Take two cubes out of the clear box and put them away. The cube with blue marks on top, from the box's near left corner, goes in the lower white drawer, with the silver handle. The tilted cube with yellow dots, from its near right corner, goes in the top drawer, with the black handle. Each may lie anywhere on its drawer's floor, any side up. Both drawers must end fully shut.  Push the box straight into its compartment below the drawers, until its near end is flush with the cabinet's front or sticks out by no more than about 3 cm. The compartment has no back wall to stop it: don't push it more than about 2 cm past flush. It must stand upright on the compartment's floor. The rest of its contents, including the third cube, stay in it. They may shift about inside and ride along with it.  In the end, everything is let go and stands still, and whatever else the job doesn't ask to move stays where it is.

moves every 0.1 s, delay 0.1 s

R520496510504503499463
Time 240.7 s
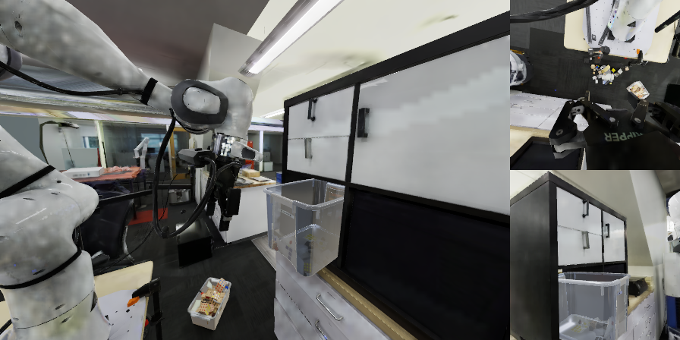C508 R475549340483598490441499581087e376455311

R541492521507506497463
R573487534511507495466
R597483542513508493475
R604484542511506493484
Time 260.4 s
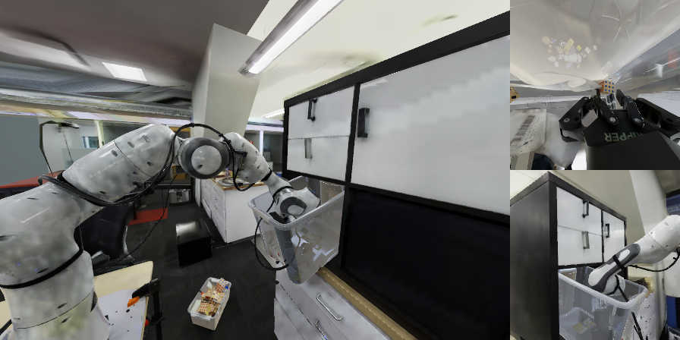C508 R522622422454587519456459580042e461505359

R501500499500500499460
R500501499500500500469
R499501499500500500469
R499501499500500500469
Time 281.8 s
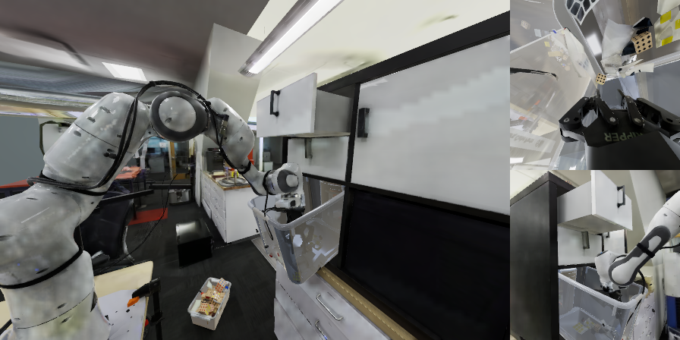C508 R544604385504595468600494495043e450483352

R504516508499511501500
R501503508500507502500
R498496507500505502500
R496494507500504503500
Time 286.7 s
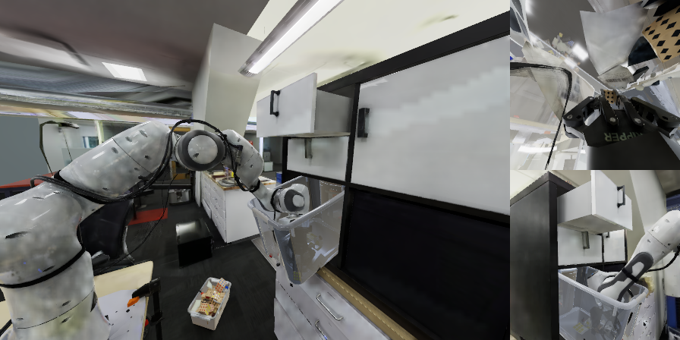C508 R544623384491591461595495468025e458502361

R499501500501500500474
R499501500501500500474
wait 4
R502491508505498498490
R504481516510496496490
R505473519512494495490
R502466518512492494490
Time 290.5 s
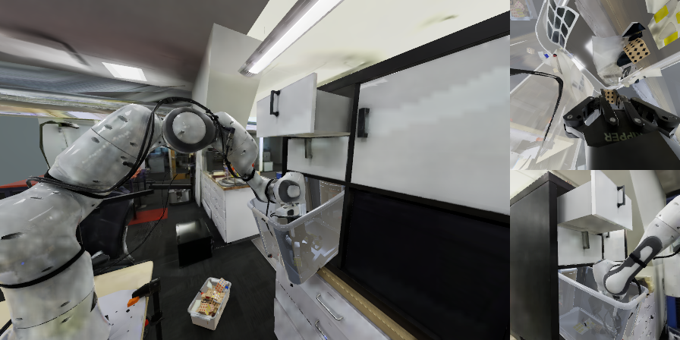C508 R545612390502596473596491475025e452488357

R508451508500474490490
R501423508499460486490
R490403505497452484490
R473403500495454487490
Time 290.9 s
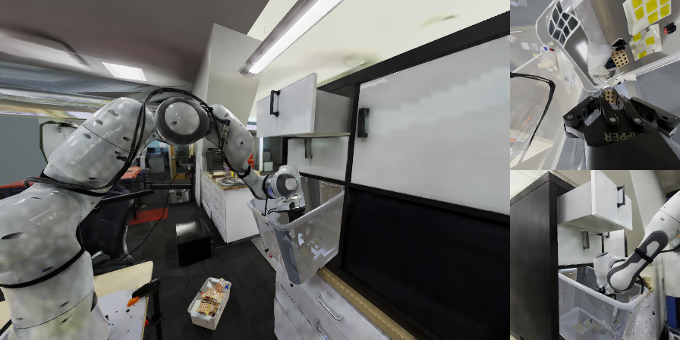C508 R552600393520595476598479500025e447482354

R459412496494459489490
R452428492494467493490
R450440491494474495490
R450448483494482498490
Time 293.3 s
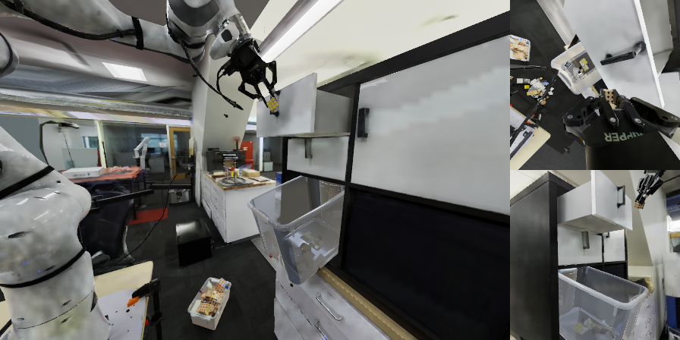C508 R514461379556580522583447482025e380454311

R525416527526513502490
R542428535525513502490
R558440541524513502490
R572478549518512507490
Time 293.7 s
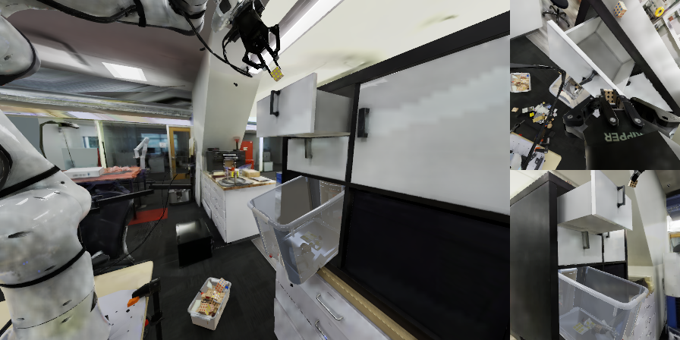C508 R519437385562571533577453457025e387453316

R582510555513511512490
R581541555507508515490
R576559553503505516490
R558563544499502516490
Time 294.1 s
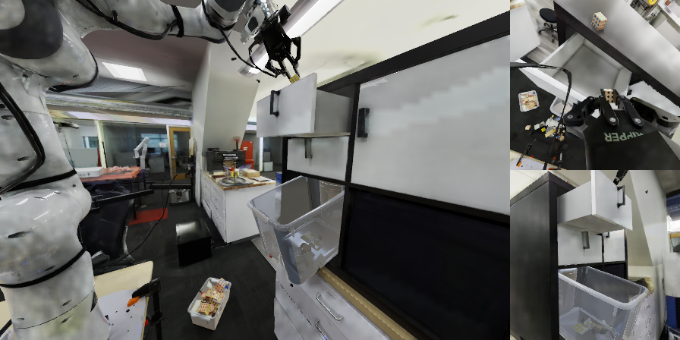C508 R539441398559573534575465444025e406454328

R541560536497499515490
R524545526497497512490
R513533520497496510490
R507530515497496510490
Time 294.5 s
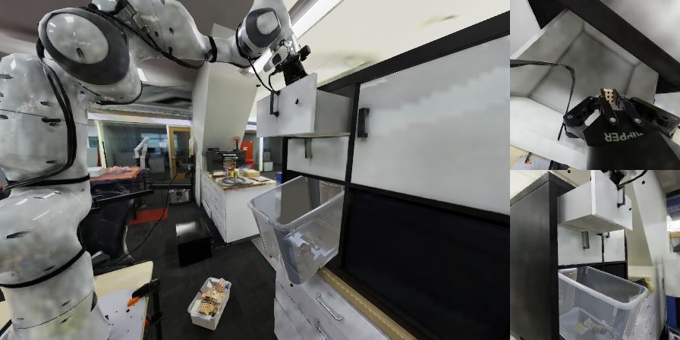C508 R552462407549582529578473444025e422459338

R506534514496496510490
R506537513496496510490
R507540513496495510490
R506526511497496507490
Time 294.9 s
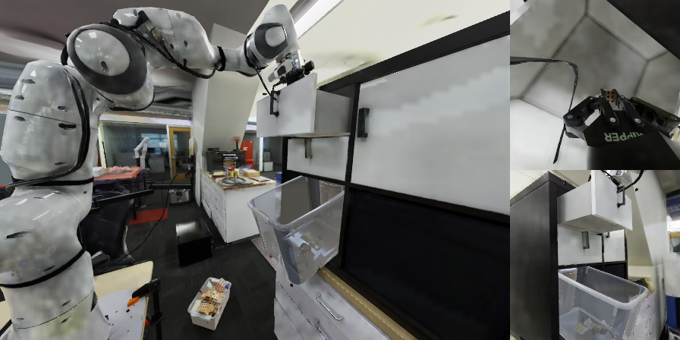C508 R553473409542587525581477446024e427462341

R505511510499496504490
R502505508500497503490
R502504508500497502490
R501504507500497502490
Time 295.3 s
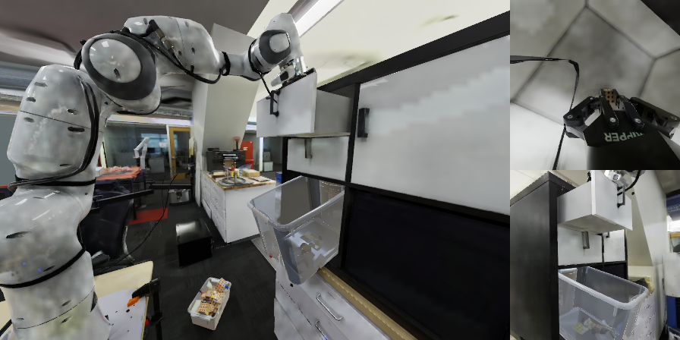C508 R555476410540589524581478446024e430464343

R501504507500497502490
R500504507500497502490
R500505507500497502490
R500504506501497502490
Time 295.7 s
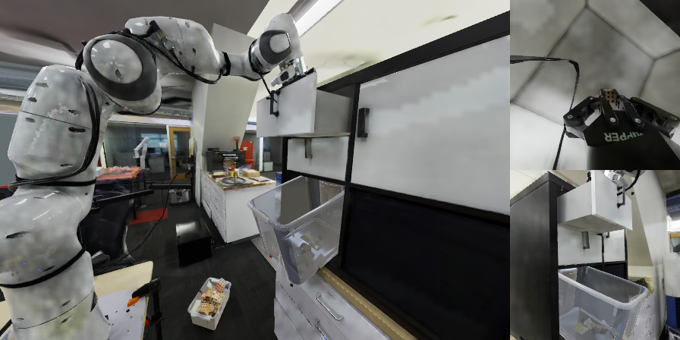C508 R555476410540589524582477447024e430464343

R500504506501497502490
R500504504
R500504502
R500504501
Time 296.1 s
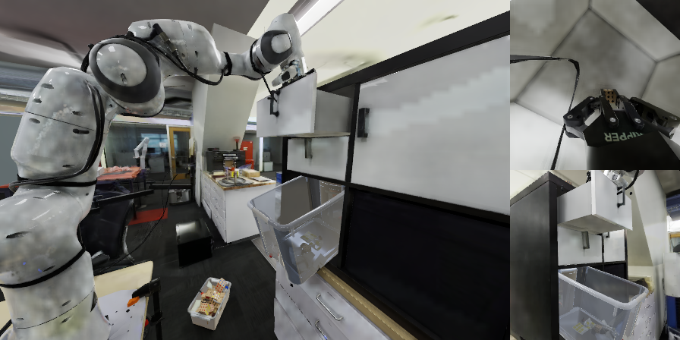C508 R555476412538589525583479449024e432465344

R499504500
R499504500
R499504500
R499504500500500501519
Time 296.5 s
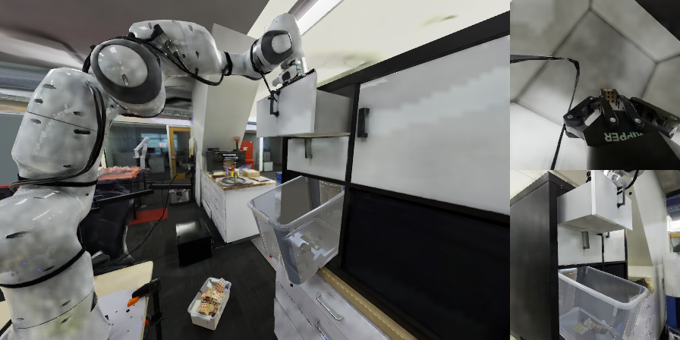C508 R555476412538589526583479449024e432465344

R499504500500500501519
R499504500500500501519
R500501499500501500512
R499495498
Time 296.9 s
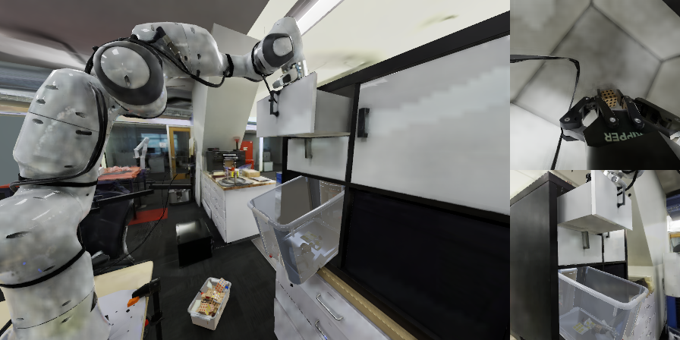C508 R555479412536590525584480449042e433466345

R498491497
R498491497
R498493497
R499495498
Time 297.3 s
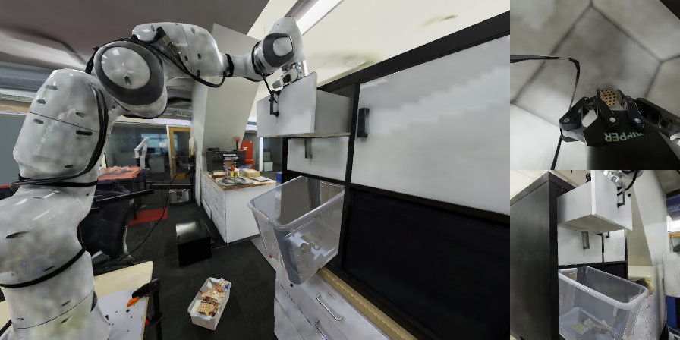C508 R555477412537589526584480449043e433466345

R499499498
R500501499
R500502499
R499480499503498495500
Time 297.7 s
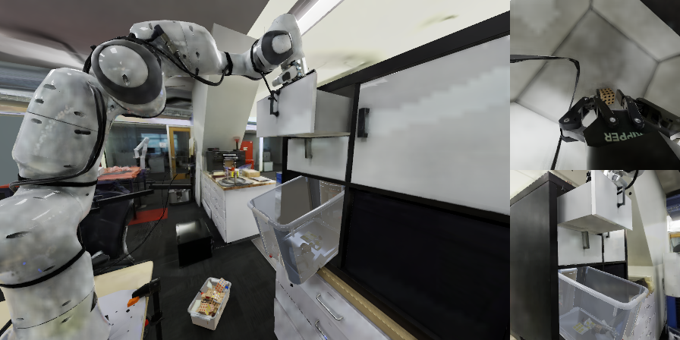C508 R555476412537589526584480449043e432465344

R498458498507496490500
R494439495510493485500
R489431492510491482500
R485442491507490484500
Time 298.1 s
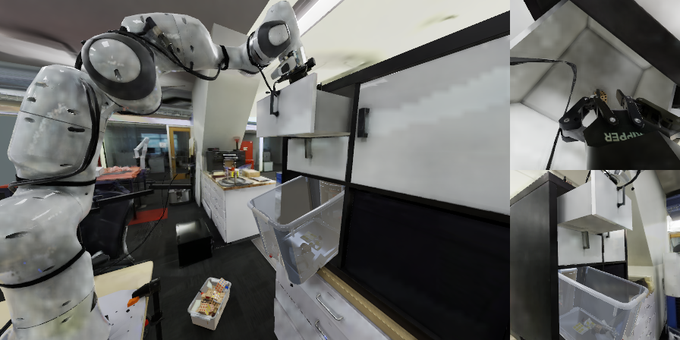C508 R556461411548581534582472450043e428463342

R484457492504489486500
R478463489500486484500
R474462485496483481500
R466465478491480479500
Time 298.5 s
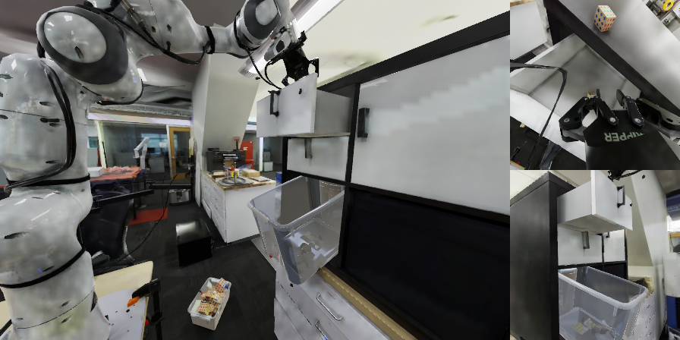C508 R552447408556572540581461456043e420458336

R459468473487479478500
R450475466482477477500
R444480460478475474500
R444497459474474475500
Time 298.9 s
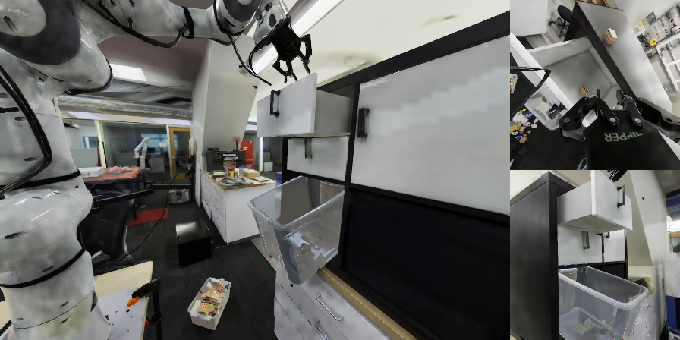C508 R541433398564563545575436482043e404453326

R445513460471474476500
R453541466466473477500
R461562472461472477500
R472567482462474480500
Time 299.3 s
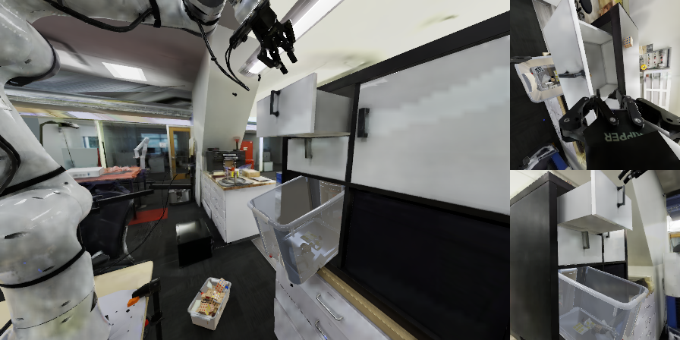C508 R529435388567561543560422517043e389452316

R479563490466477482500
R489551496473481486500
R497542500477485489500
R510522507487490493500
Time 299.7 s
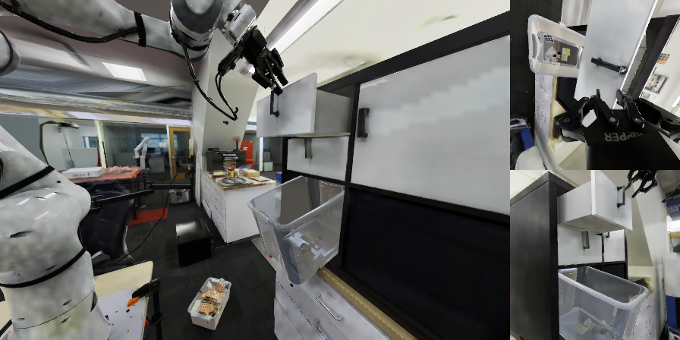C508 R523453384568564537541426553043e380454310

R521505514496495496500
R528496518500497498500
R534493521
R545494528
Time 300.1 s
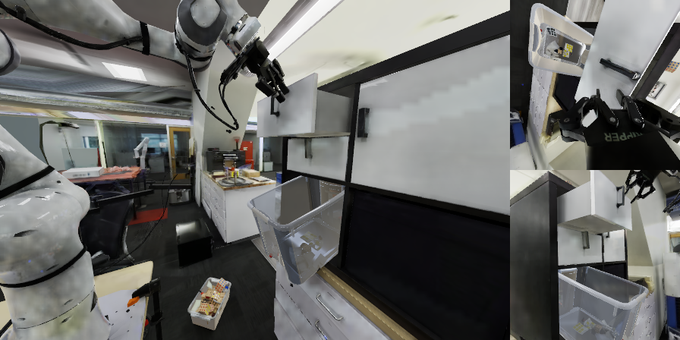C508 R526457385568564537537428558043e382454310

R555494533
R568499540499498500500
R576505545497498501500
R583505544497499501500
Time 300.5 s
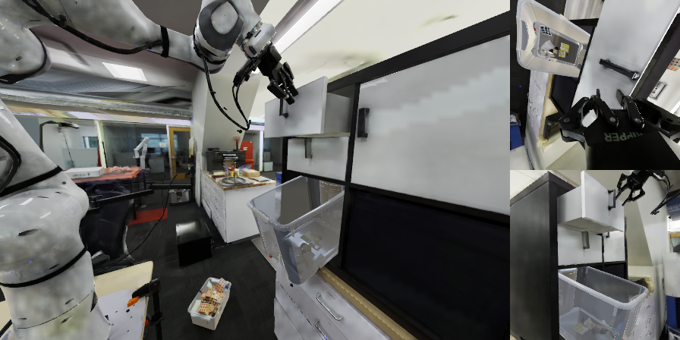C508 R537457391567564537538427557043e392453316

R586505541496499500500
R581503537496499500500
R574500534497499499500
R556497530497498499500
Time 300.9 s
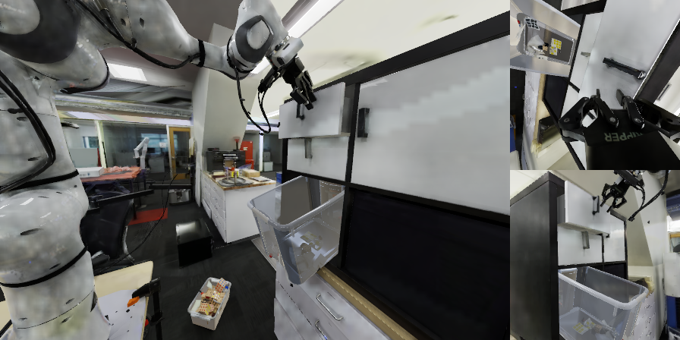C508 R559460401566566536540428557043e411455330

R541495525497498499500
R527493519498498498500
R517490516498498498500
R512489514499497497500
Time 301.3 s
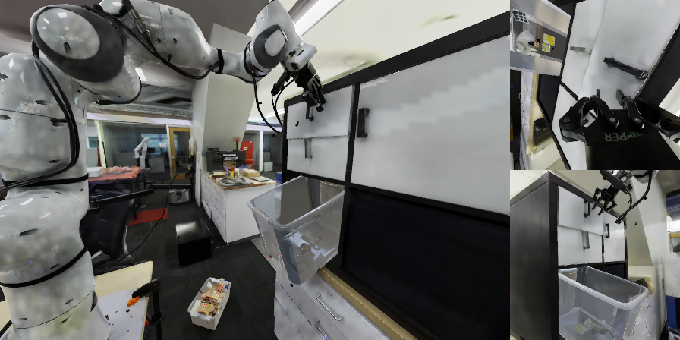C508 R567460406567566535540429558043e421458337

R510488512499498497500
R509490511499498497500
R509493510499498498500
R508495509498498498500
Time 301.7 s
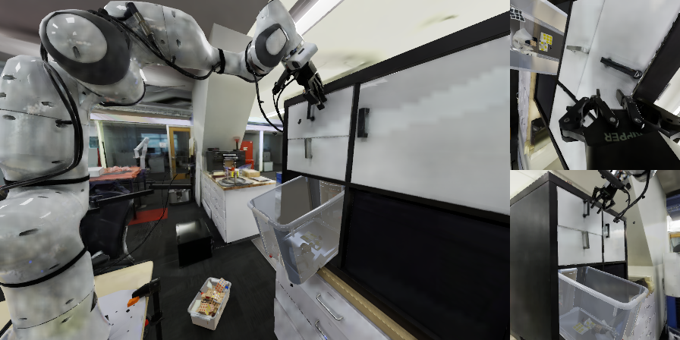C508 R567458407567565536539428558043e422459338

R508497509498498498500
R508497509498498499500
R508497508498498499500
R507498508
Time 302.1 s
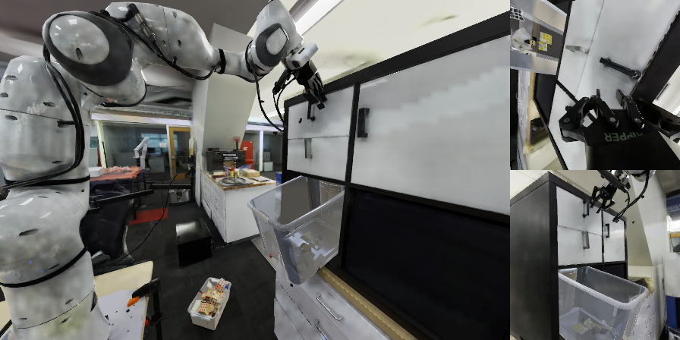C508 R568457408567565536538428558043e423459339

R506498506
R506498506
R506498506
R506498506
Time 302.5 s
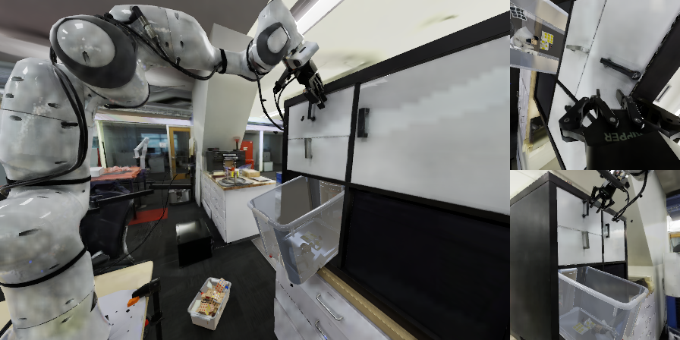C508 R568457408566566535539430560043e424460339

R506498506
R506498506
R495499499
R485500491500500500500
R468525492488488502507
R452550492476476503507
R447566501465465500500
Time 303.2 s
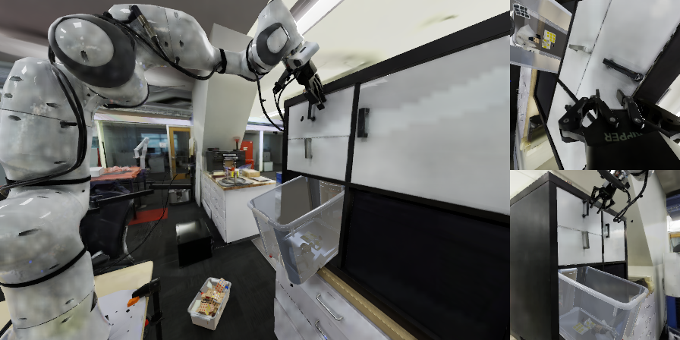C508 R566460408564568535535433566048e423460339

R448571510460458496500
R457567518460458492500
R466563522463460490500
R471556520464462490500
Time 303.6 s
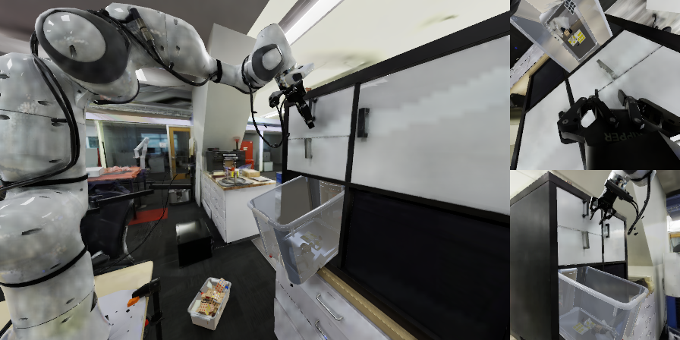C508 R557479413554579530501464593050e419458338

R475550517465463491500
R489539520468466489500
R502531525470468487500
R518521514483482490500
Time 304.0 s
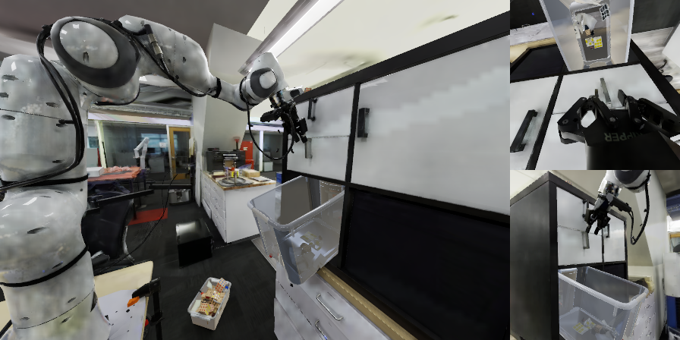C508 R552494421551583522464498593050e420459341

R531513503494495493500
R528506497499502496500
R521501496500503497500
R510497498
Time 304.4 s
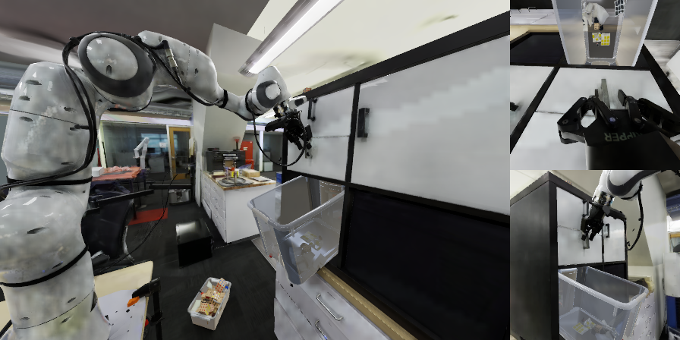C508 R559501423554582519456508590050e424462345

R503494501
R500494500
R498494499
R498496499
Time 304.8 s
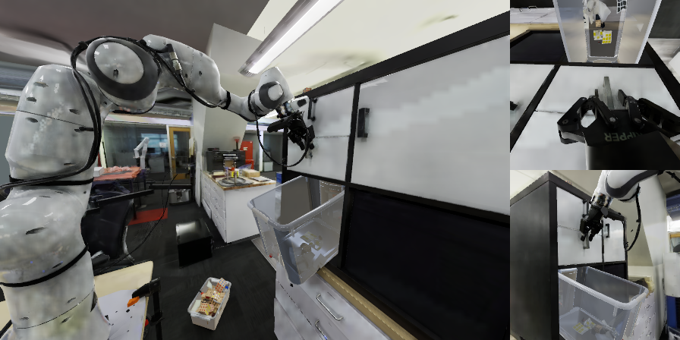C508 R561501423554582519457508590050e426463346

R498496499
R498497498
R498497498
R497498498
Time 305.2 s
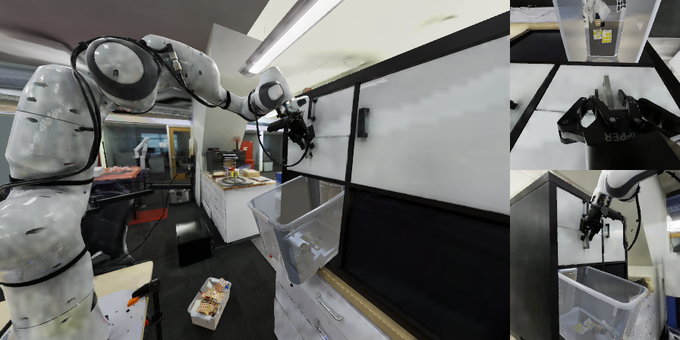C508 R561500424555581519457508590050e426463346

R497499498
R496499498
R496500499
R496501499
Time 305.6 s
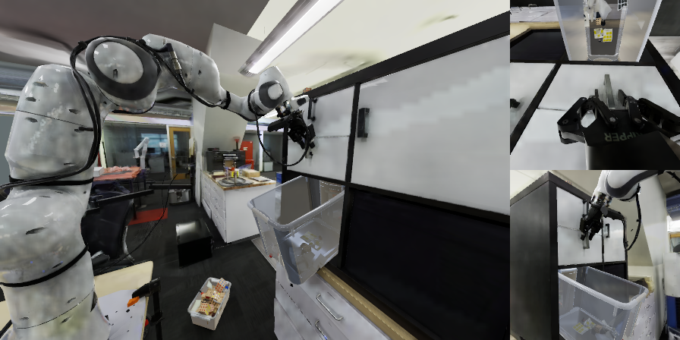C508 R561499423556581519458508590050e426463346

R496502499
R496502500
R497502500
hold
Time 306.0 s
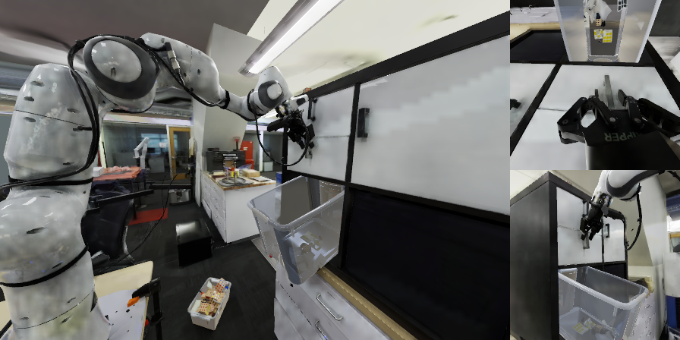C508 R561500423556581519458508590050e425462345

hold
hold
hold
hold
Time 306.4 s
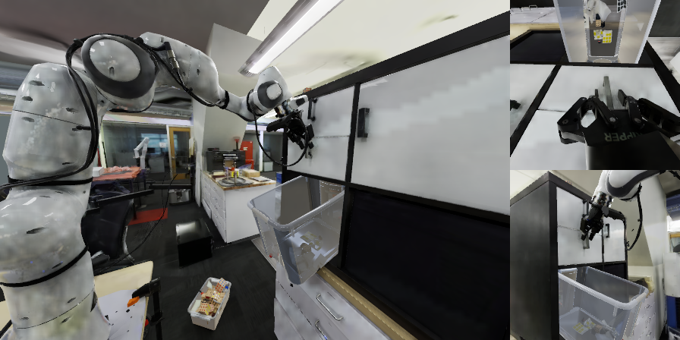C508 R560500423555581519458508590050e425462345

R501500500500500500460
R501500500500500500460
R501500500500500500460
R501500500500500500462
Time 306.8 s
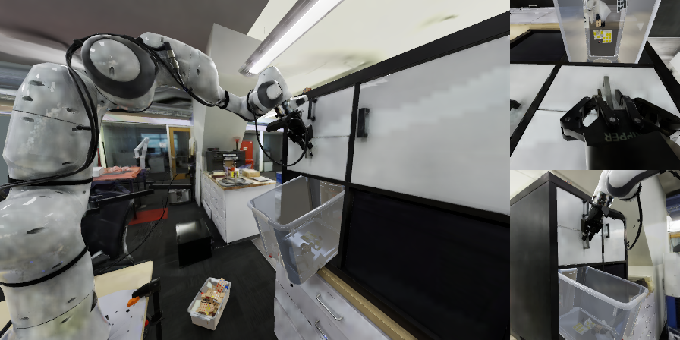C508 R560500423555581519458508590033e425462345

R501500500500500500471
R501500500500500500480
R501500500500500500486
R501500500500500500486
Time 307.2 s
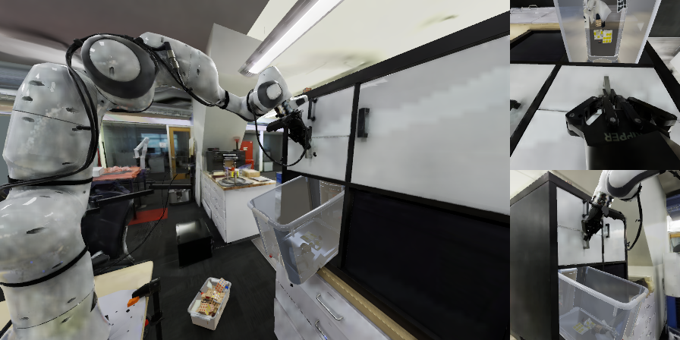C508 R560500423556581519458508590014e424462345

R501500500500500500486
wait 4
R490497496
R479495492501499499490
R459494485
R440494477501498498490
R428494472
R423494470
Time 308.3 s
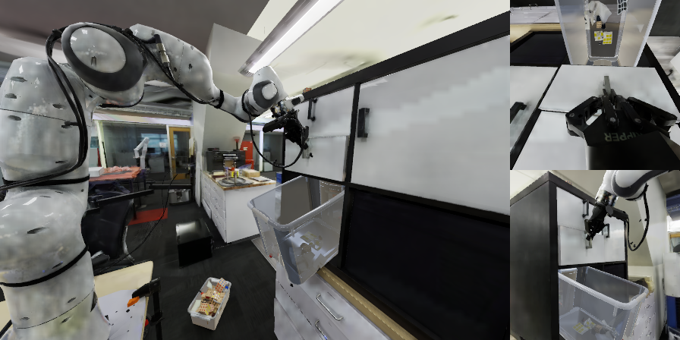C508 R555500420557580519457509590014e419459341

R424495469
R427495468
R441497473500500501490
R454499477500500502490
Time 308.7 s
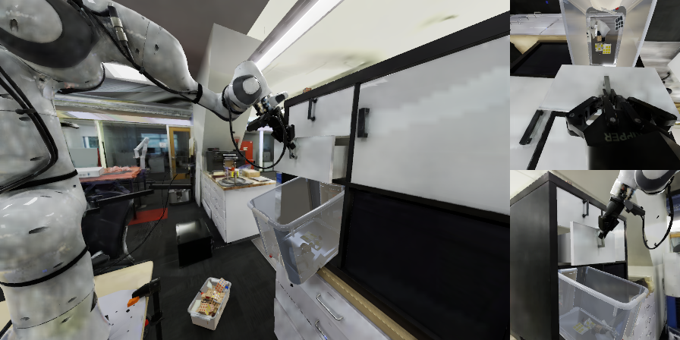C508 R538500411557580519457509590014e405453329

R468499484
R478500489
R485500492
R489500494
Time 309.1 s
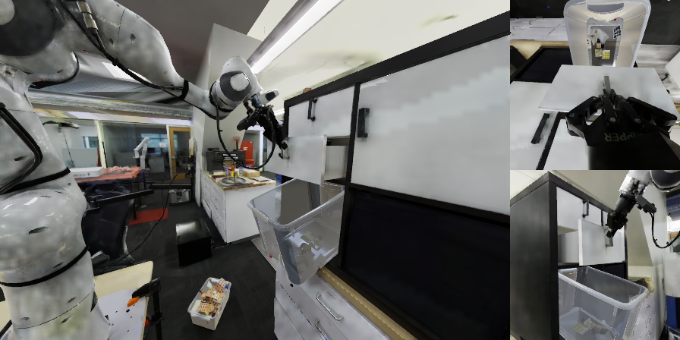C508 R531500407556580519457509590014e398452323

R491500496
R492500496
R492500496
R492500496
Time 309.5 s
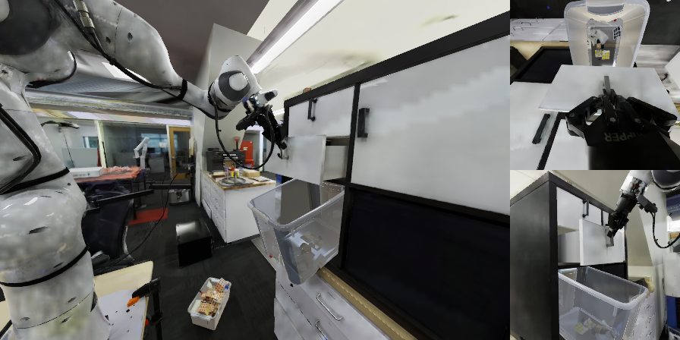C508 R530500406556580519457509590014e398452323

R493500497
R495500498
R497500499
hold
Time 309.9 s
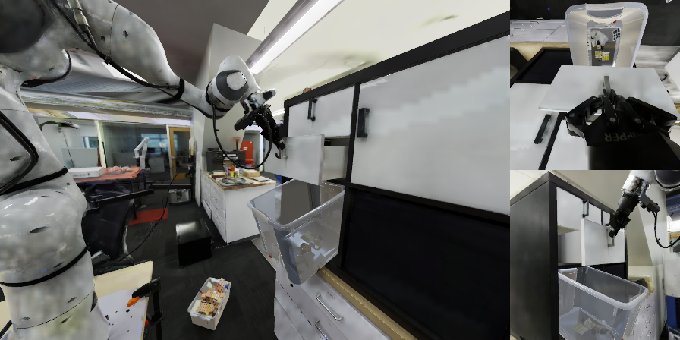C508 R528500405556581519457509590014e396452322

hold
hold
hold
R502500501500500501536
